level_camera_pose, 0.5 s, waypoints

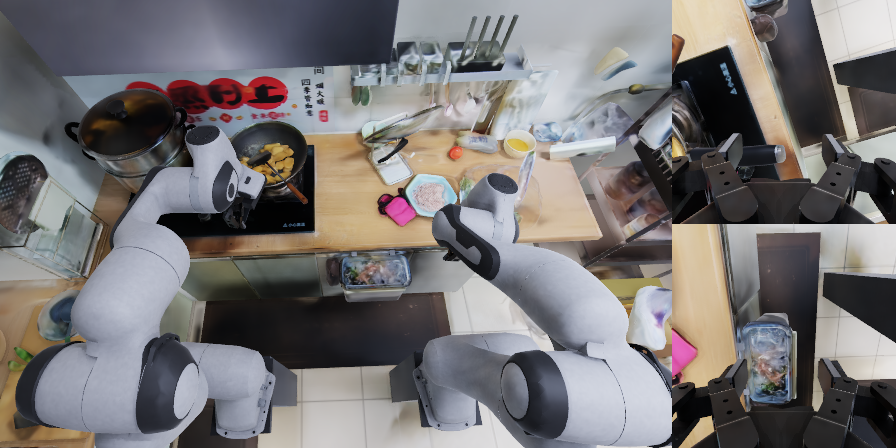R 314 972 431, -13 99 -3, 2 -3 -100, 62. L -271 868 493, 3 100 0, -29 1 -96, 70. Camera 1531, -2 88 47, 100 2 0
R578743358487599497502497400062 L432717373503600500471501404070

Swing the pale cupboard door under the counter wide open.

R580780360468594492503492400040 L448724406509599491434499425058
